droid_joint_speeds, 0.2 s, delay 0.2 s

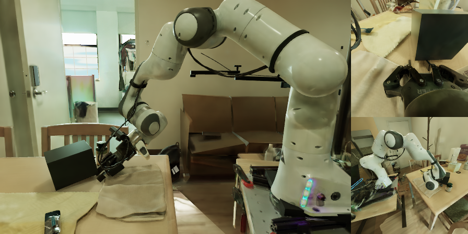R joints -21 55 -3 -99 97 130 33, 666 -149 14, 62 53 -58, 65 -76 1, 50. Camera 249 616 434, 15 -96 -22, -99 -16 2

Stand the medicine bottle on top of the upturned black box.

[-0.07, -0.37, -0.08, -0.18, 0.04, 0.09, 0.54, 0.16]
